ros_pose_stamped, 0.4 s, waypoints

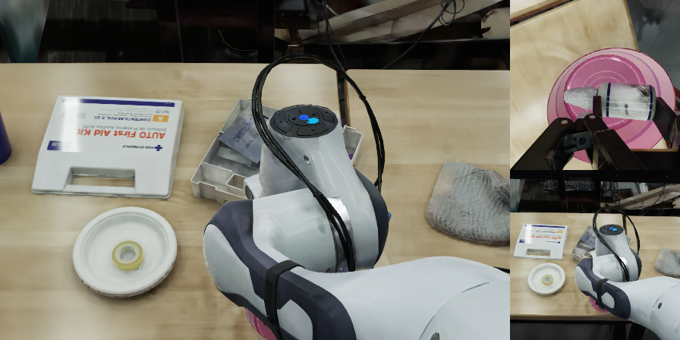R 394 8 50, -8 6 -99, -71 69 10, 51. Camera -16 208 900, 60 -23 -77, -37 -93 -1
pose: {position: {x: 0.3942, y: 0.0076, z: 0.0503}, orientation: {x: 0.390, y: -0.919, z: -0.045, w: 0.027}}
gripper: {position: 0.0515}

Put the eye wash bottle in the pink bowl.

pose: {position: {x: 0.3965, y: 0.0109, z: 0.0465}, orientation: {x: 0.382, y: -0.923, z: -0.040, w: 0.018}}
gripper: {position: 0.0116}
